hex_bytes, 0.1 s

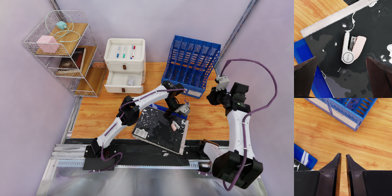R 366 664 402, -20 58 79, 97 0 24, 9. L 176 771 303, 46 65 -61, -73 -11 -67, 79. Camera 860, -1 86 51, 100 1 0

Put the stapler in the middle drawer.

800800800800800800E838078017FF80880D7F31F7
